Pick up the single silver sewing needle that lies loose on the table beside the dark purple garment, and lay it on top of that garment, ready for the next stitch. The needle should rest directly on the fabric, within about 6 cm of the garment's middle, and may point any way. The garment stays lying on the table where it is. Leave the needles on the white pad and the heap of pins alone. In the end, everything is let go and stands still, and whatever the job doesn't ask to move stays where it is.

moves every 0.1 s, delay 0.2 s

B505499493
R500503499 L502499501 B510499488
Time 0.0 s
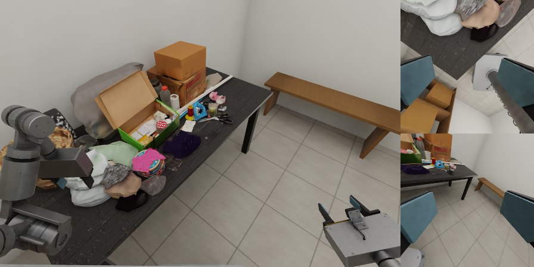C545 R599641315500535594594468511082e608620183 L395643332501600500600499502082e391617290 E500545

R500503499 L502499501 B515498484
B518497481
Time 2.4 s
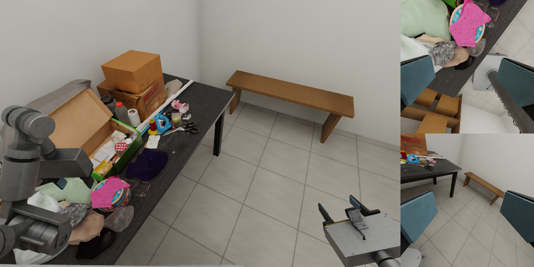C545 R599641315500535594594468511082e608620183 L395643332501600500600499502082e391617290 E500545

B520496480
B520497479
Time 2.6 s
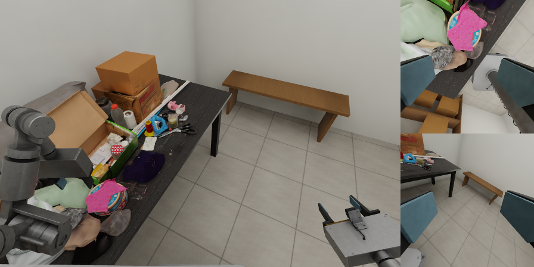C545 R599641315500535594594468511082e608620183 L395643332501600500600499502082e391617290 E500545

B520497480
B519497480
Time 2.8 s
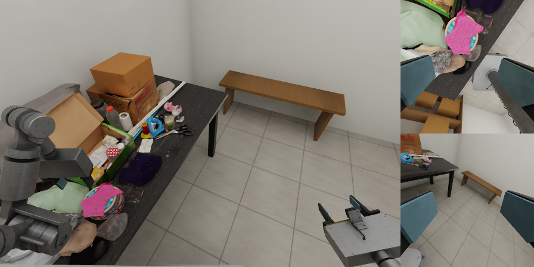C545 R599641315500535594594468511082e608620183 L395643332501600500600499502082e391617290 E500545

B519496480
B519496480
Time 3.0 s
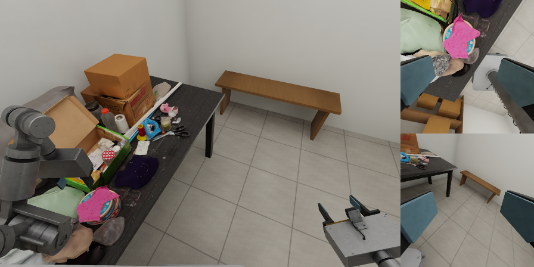C545 R599641315500535594594468511082e608620183 L395643332501600500600499502082e391617290 E500545

B519496480
B520496480
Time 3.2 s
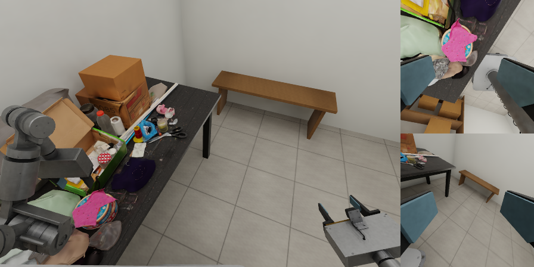C545 R599641315500535594594468511082e608620183 L395643332501600500600499502082e391617290 E500545

B520496480
B520496480
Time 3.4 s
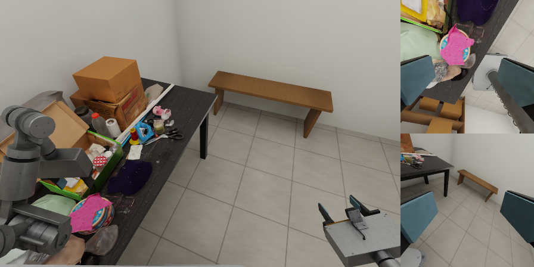C545 R599641315500535594594468511082e608620183 L395643332501600500600499502082e391617290 E500545

B519496479
B519496479
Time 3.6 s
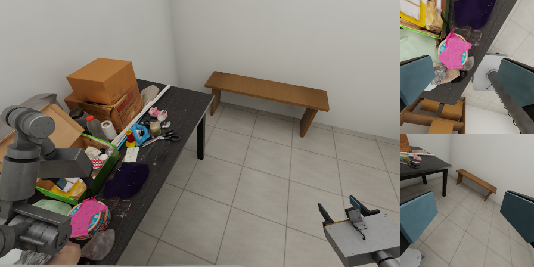C545 R599641315500535594594468511082e608620183 L395643332501600500600499502082e391617290 E500545

B519497480
B519497480
